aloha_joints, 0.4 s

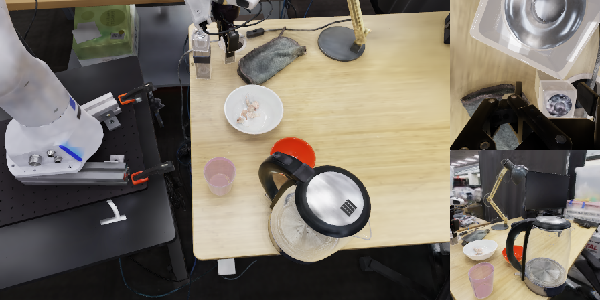R joints 12 22 10 -139 -7 161 26, 449 191 64, 0 0 -100, -3 100 0, 70. Camera 260 -447 709, 13 43 -89, 96 -28 0
[0.216, 0.388, 0.167, -2.422, -0.130, 2.808, 0.449, 0.79]

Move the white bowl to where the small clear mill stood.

[0.215, 0.379, 0.168, -2.427, -0.128, 2.802, 0.449, 0.79]
